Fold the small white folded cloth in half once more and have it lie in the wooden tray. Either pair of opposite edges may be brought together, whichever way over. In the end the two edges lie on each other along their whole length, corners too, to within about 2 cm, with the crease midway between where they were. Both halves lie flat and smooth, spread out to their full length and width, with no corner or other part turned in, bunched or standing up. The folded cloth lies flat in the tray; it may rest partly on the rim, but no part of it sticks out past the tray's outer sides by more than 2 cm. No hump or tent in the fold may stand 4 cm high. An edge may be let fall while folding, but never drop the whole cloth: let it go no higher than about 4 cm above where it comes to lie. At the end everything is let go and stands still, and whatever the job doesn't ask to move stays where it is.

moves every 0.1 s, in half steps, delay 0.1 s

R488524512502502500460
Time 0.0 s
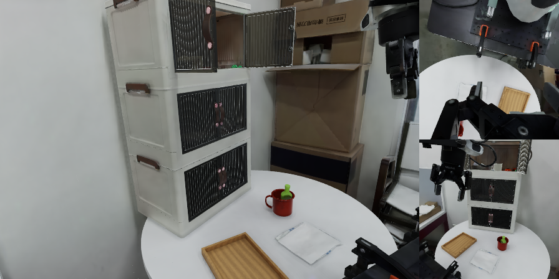C517 R593524365505597478425489435087e626423272

R478546524504502500460
R465570533506504500460
R457582537504504500467
R453588539504506500476
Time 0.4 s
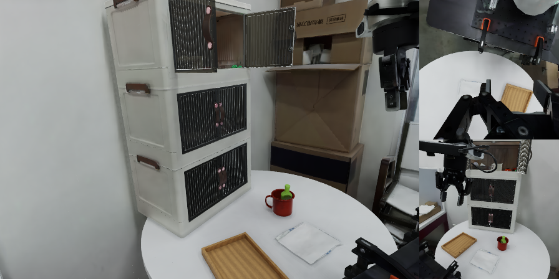C517 R590530368505598480425490434059e624422276

R461566531502506500486
R461566533502508500500
R459568535504508500500
R455576541506508500500
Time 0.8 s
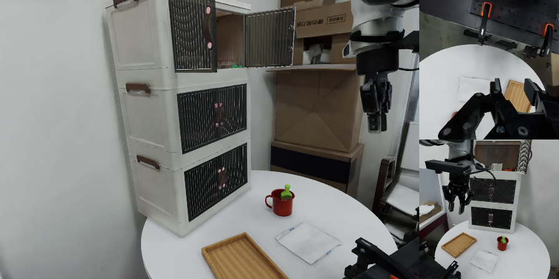C517 R586541373504598482424491435040e620418287

R463564531504506500500
R463568531504506500500
R461572533504508500500
R457578539506508500500
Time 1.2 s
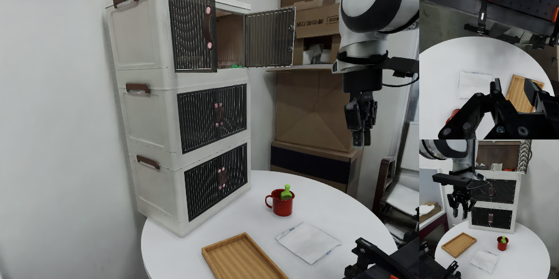C517 R581551378504599485423493436040e614416298

R463564531504506500500
R463568533502506500500
R461570539504508500500
R457578547506508500500
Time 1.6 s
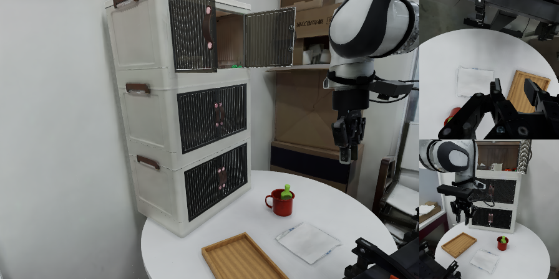C517 R577561381503599488422494437040e608416310

R465566539504506500500
R463572539504506500500
R463576541504506500500
R459584545506506500500
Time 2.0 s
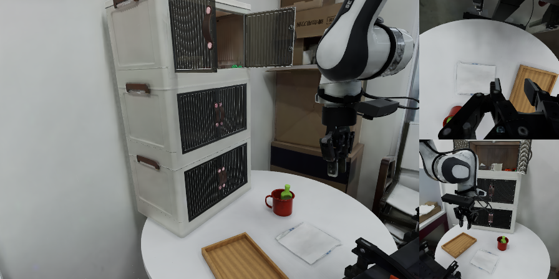C517 R573571385502599490421496439040e600418321

R465570537
R467574537504504500500
R465578539504504502500
R463586543506504502500
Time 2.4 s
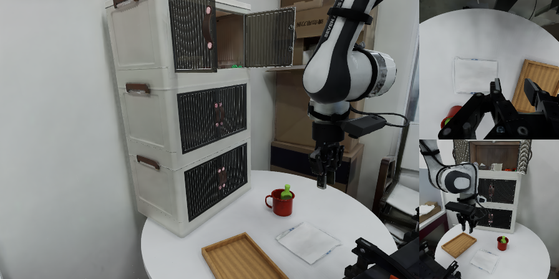C517 R569581389502600492419497441040e592423333

R469572537
R473578538504502502500
R473582540506502502500
R471590541506502502500
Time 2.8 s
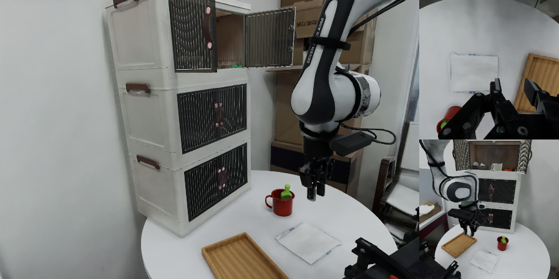C517 R564592393502600495418498443040e585430343

R477574536
R479580536504502502500
R477584538506504504500
R475592540508504504500
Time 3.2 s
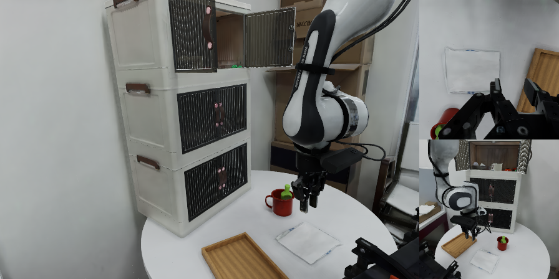C517 R561603396502600497418500443040e579439351

R479576534506504504500
R481582530
R481586530
R479590532
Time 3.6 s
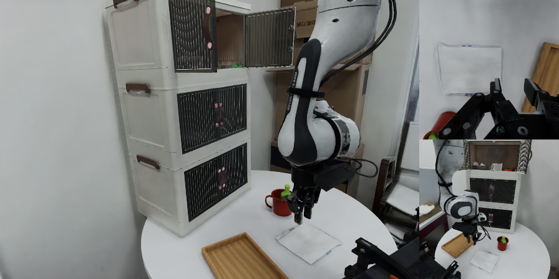C517 R559614398501600499417500444040e576449359

R483578530
R486574526
R488564522
R490556520
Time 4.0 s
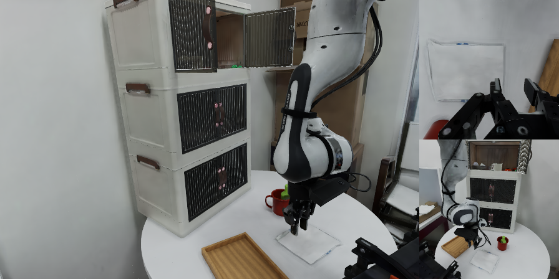C517 R558625400501600499417501444040e573459365

R490548520
R492540518
R492532518
R492526516
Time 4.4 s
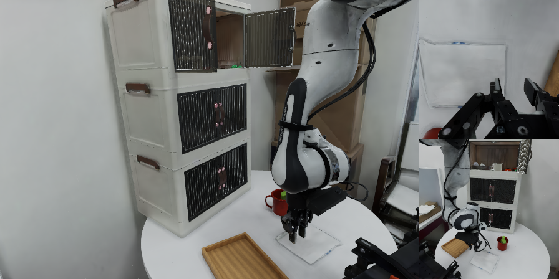C517 R557632401501600499417501445040e572465368

R492524516
R492522514
R494522514
R494518514
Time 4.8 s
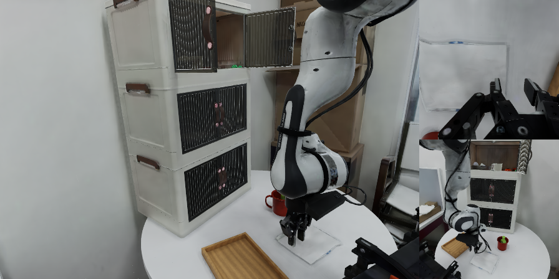C517 R557636401501600499417501445040e571468369

R496512514
R496506512
R496502512
R494500512
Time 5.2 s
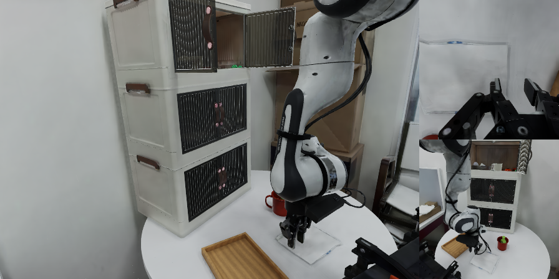C517 R557637401501600499417501445040e571470370

R494500512
R496500510
R500502506
hold
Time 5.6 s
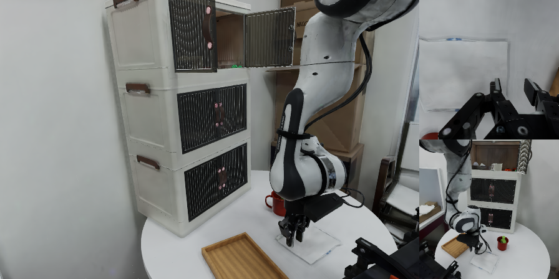C517 R556637403500600500416500446040e572470370

hold
hold
hold
hold
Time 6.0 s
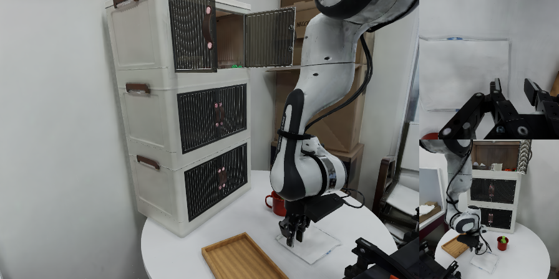C517 R556638403500600500416500445040e572471371

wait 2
R498514506
R496528514
R496528514
R498536510
R500536506
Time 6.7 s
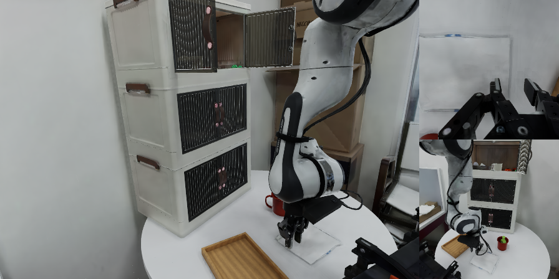C517 R555640404500600500416500445040e572473371

R502534504
R502530504
R502528506
R502524506
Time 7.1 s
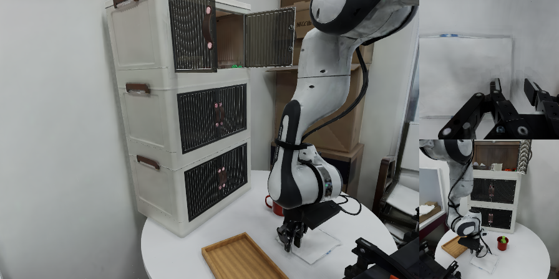C517 R555644404500600500416500445040e571477372

R502524506
R502524504
R504518504
R504516504
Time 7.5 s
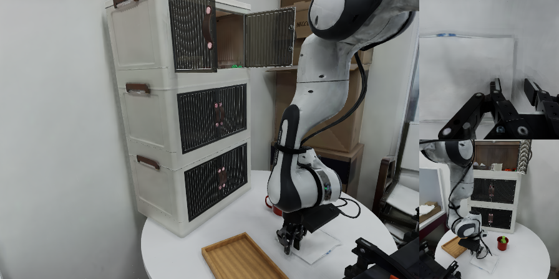C517 R555647405500600500416500445040e571480373

R504516504
R504516504
R504516504
R504516502
R504516502
R504516502
R504516502
R504514502500498498460
R504512502500498498460
R502512500500498498464
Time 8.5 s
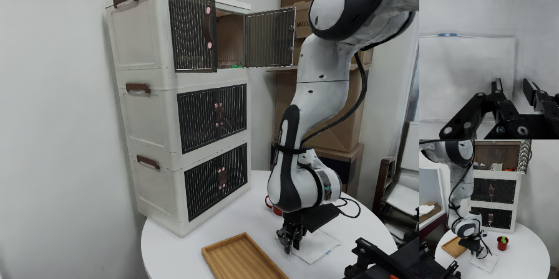C517 R555647405500600500416500445032e571480373

R498514496498498500474
R496516492498498500483
R504516494498500498492
R504516494498500498492
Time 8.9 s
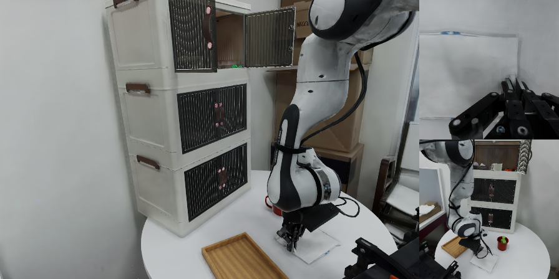C517 R555646406500600501416500445009e571479373

R504514494498500498492
R504514494
R504514494
R504514494
R504514494
R492484494496500500492
R478456492496502502492
R452420483494506506492
R428388473490508510492
R419384460488510510492
R419390453488512508492
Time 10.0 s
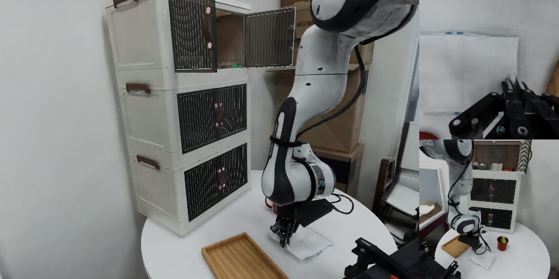C517 R547641406495600500416496446009e571475371

R425406449488512506492
R455434455490510502492
R453450453492510502492
R447460451492510502492
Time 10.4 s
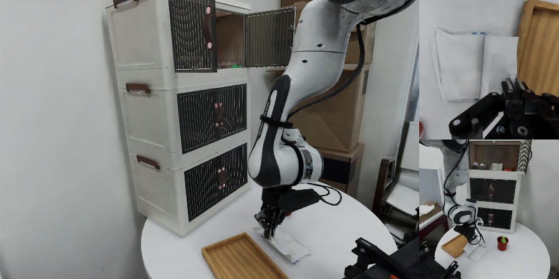C517 R535630402490599497415490448009e570467368

R431462447490510502492
R447466457492508500492
R441468457492508502492
R435472459492510502492
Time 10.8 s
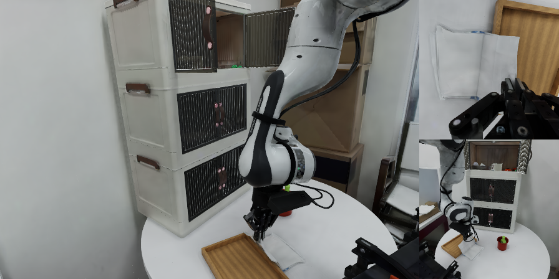C517 R525628397487599495414486450009e568465366

R423474457492512504492
R441478467492510502492
R437482463492510502492
R433488463492510502492
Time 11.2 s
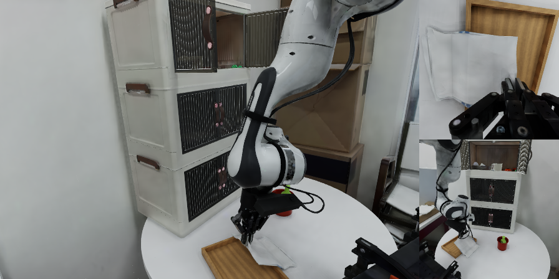C517 R515626392483598494413483453009e565465364

R429490461492510502492
R437494465492508502492
R445498467492508502492
R454498473494508502492
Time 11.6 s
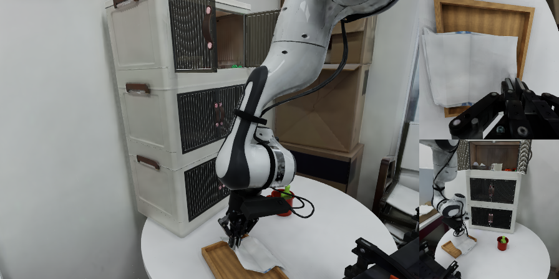C517 R506625387481598493413479455009e562465362

R460500477494508500492
R466498479494508500492
R470498481494506498492
R474498484496506498492
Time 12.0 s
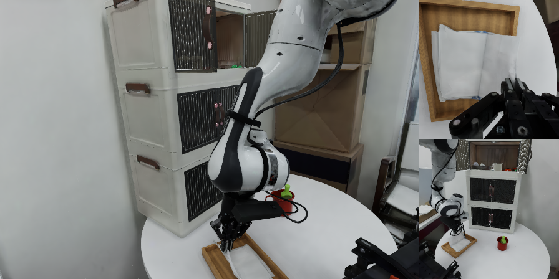C517 R500625384479597491413477457009e560467361

R476496484496506498492
R476496484496506498492
R478496484494506498492
R482496486496506498492
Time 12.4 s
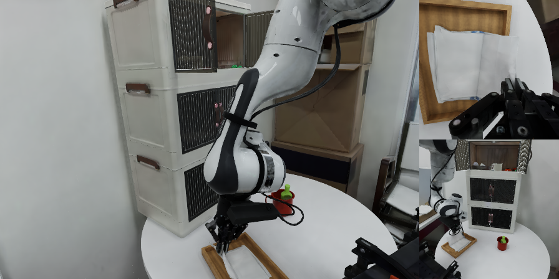C517 R497625383478597491413476458009e559467361

R488496488496506498492
R492496490496506498492
R494496492496504498492
R494496492496504498492
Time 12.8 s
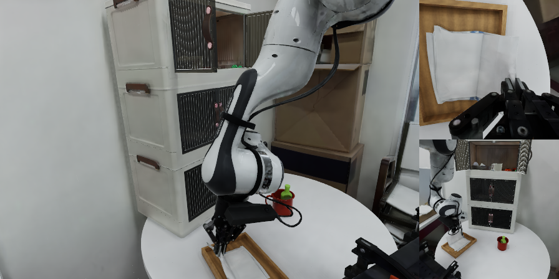C517 R496625382477597491413476458009e558468360

R494496492496504498492
R496496492
R498496494
R500496496
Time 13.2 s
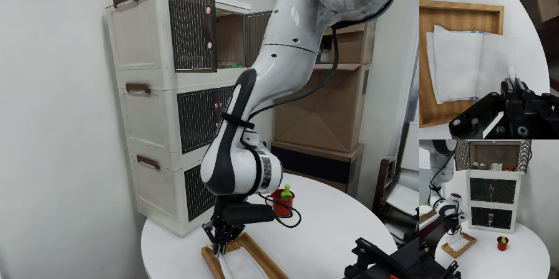C517 R495625382477597490412475460009e558468360

R502496500
R504496502
R504496502
R504496502
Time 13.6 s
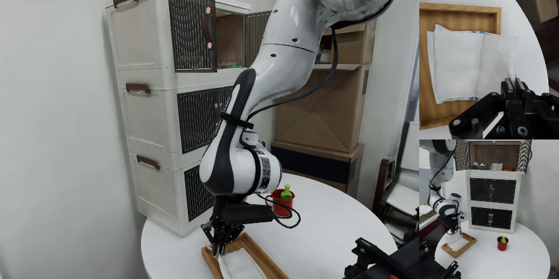C517 R495625381478597489411475461009e558468360

R504496502
R504496502
R504496500
R502496500
hold
R502500498
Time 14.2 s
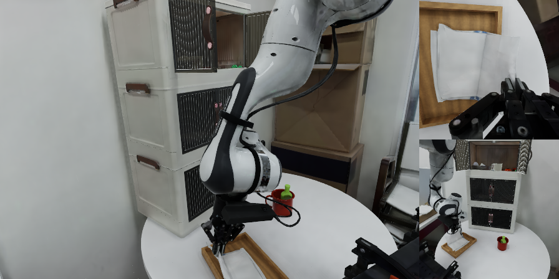C517 R495625382478597490411476460009e558467360

R504500496
R504500496
R504500498
hold
hold
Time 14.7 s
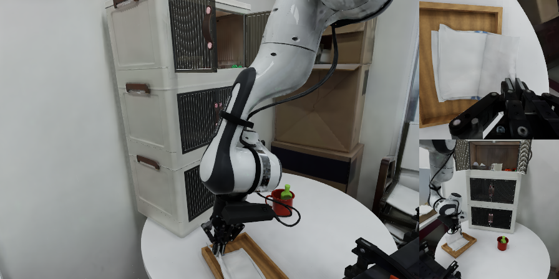C517 R495625382478597490412476460009e558467360

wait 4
R522494508494504514492
R544486517487508528492
R569490529485512542492
R585500544485512550492
